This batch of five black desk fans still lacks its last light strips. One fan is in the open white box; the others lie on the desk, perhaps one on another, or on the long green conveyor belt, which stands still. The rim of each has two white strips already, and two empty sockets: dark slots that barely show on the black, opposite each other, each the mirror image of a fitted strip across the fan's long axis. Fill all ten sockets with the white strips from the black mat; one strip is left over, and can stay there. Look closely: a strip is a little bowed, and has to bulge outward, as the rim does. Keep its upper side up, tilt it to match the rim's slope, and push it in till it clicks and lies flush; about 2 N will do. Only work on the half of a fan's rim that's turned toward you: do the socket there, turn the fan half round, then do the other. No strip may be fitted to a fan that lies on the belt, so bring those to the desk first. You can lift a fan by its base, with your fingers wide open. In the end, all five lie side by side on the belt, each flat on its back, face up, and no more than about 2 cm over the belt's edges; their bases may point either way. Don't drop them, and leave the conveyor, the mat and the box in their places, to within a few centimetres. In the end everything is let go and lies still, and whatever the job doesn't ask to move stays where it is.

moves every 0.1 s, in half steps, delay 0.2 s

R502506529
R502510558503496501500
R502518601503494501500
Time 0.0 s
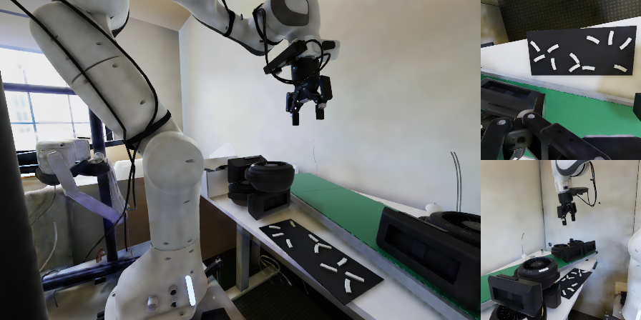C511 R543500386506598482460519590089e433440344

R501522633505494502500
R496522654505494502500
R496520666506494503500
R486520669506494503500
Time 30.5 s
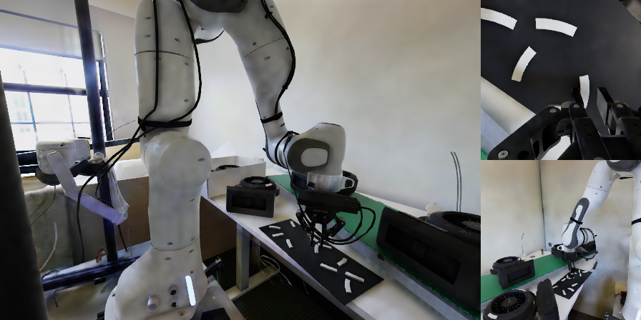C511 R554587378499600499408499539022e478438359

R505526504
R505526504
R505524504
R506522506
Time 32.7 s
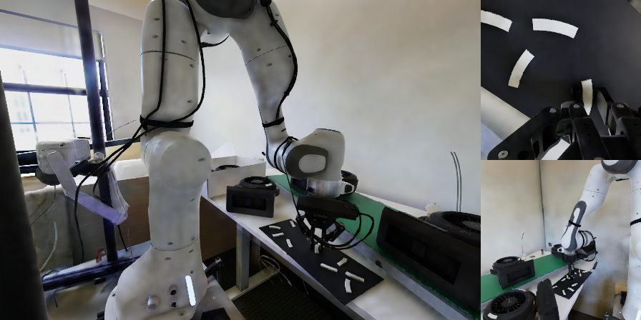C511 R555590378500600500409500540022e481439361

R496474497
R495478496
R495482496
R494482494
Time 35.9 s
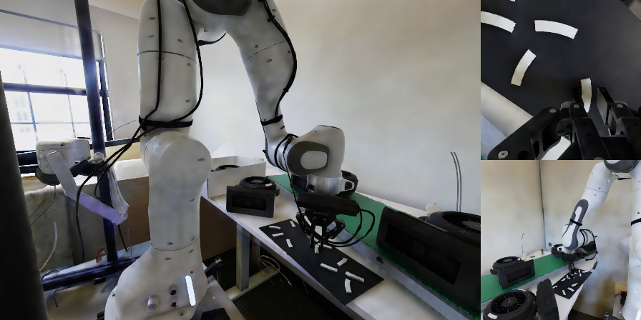C511 R554589378500600499408500540022e480438360

R503512505
R503510505
R504510507
R504508507
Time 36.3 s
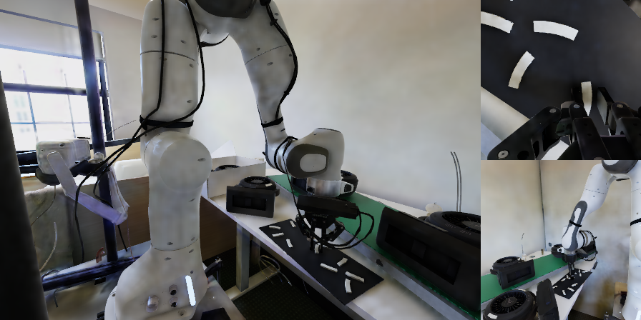C511 R554591378500600499408500539022e481439361

R503508505
R503508505
R503508505
R503508505
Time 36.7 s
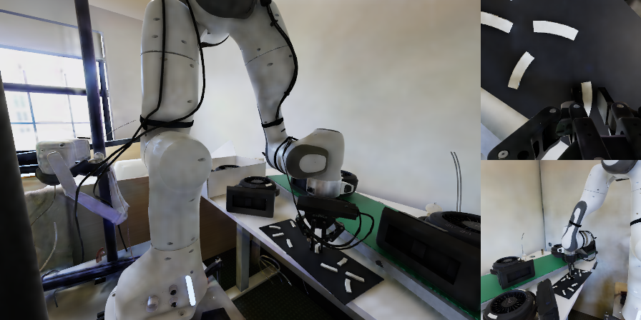C511 R554591378500600499408500539022e482439361

R503508505
R502508504
R502508504
R502508504
R502502504
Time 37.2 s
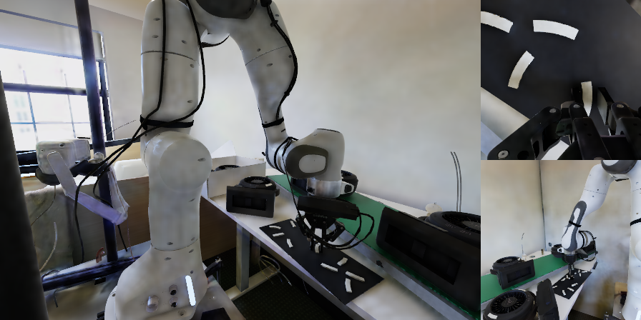C511 R555591378500600500408500539022e482439361

R501498502
R501498502
R501500502
R501500502502498499478
R501500502502498499478
R499500503502500499481
R501500502502500499489
R501500502500500500489
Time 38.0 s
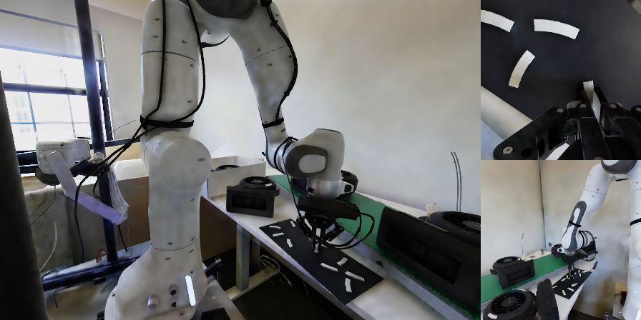C511 R555591378500600500408500539011e482439361

R501500502500500500489
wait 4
R500486500
R499472503
R497448515500498500490
R494424528500494500490
R487404557500490500490
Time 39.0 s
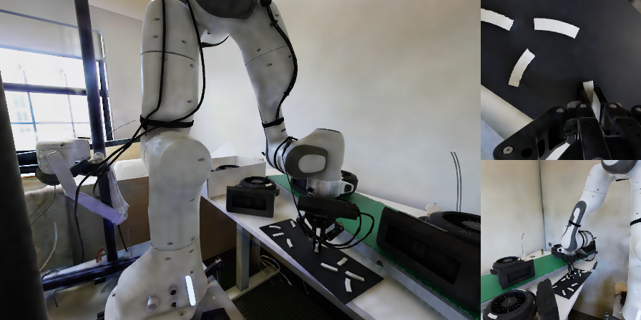C511 R555590379501600500407501538011e480438360

R483392582499486498490
R474390609501482497490
R468396626500480496490
R458402634497478495490
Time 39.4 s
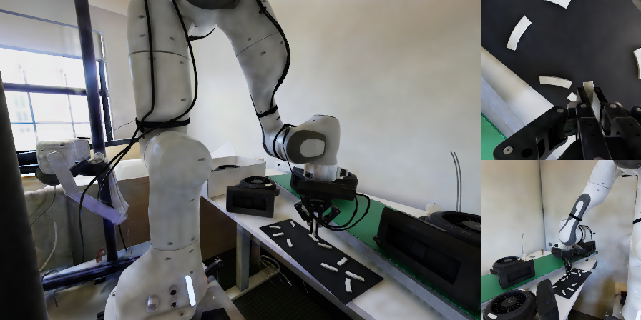C511 R554578390502600502405501530011e472436357

R453408632497478495490
R447416630496478493490
R444420625497478490490
R436434623498478488490
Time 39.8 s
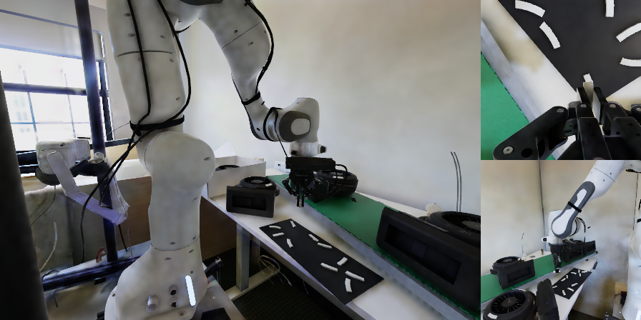C511 R547565412505600504401504517011e464435355

R429444622497478486490
R418460619498478483490
R411472618497478481490
R405480614498476476490
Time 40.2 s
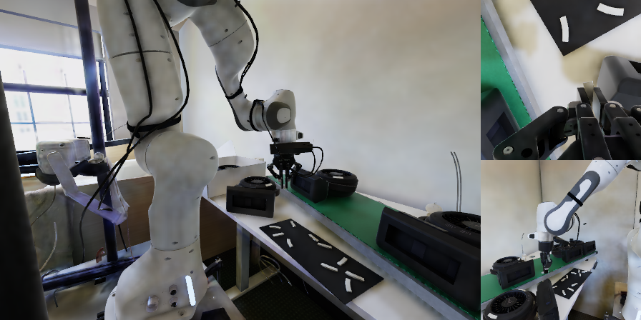C511 R536558433510599506401510503011e459435355

R399486613499476473490
R392490608502474470490
R386494601503474467490
R389502589502474465490
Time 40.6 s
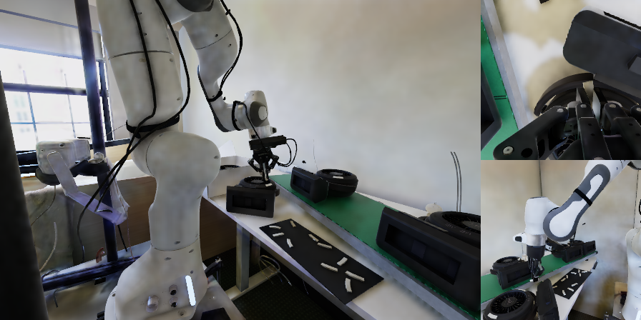C511 R520556451521597508403522488011e456435357

R393510580501476463490
R417522560502480470490
R439530551502486474490
R475532534502494483490
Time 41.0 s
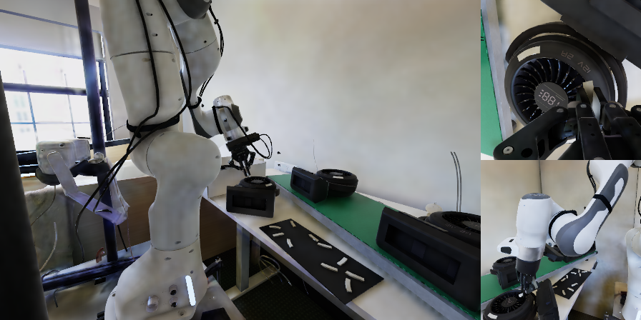C511 R501558464536592513412539473011e454436361

R500532525503498489490
R516524521503502494490
R521518518504504495490
R518508517503504496490
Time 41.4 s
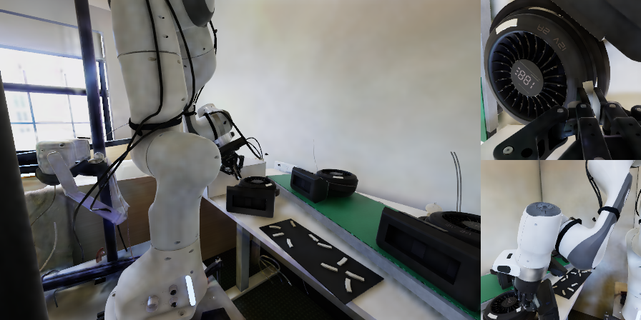C511 R496564467541590514416544469011e455436365

R515500515503504496490
R512494514504502495490
R511490512504502495490
R513490511504504495490
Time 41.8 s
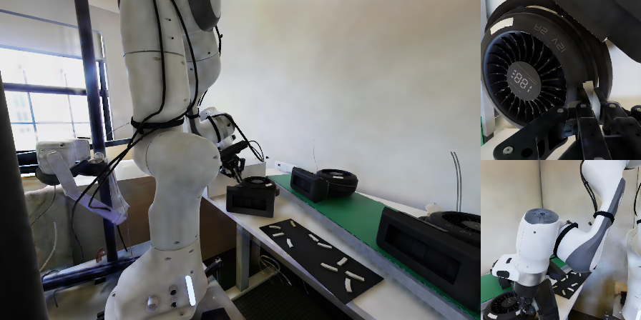C511 R497566467541590514415543469011e458436368

R512490510504504495490
R511492508
R507496505
R505498502
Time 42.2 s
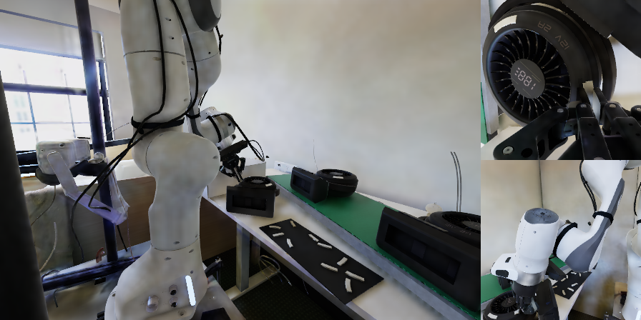C511 R498565468542589515416545470011e458436368

hold
hold
hold
hold
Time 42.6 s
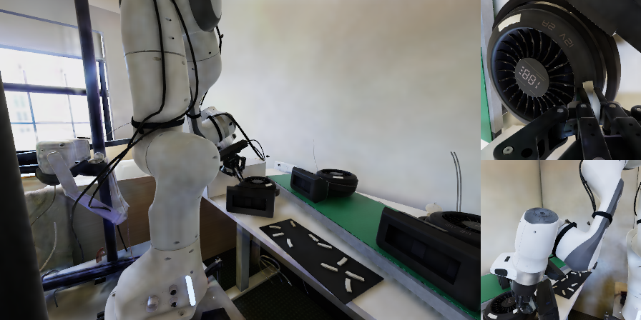C511 R498565469543589516416546471011e458436368

R503500496
R506502494497498499490
R506502494
R507502496
R505502497
R505502497
R504502498
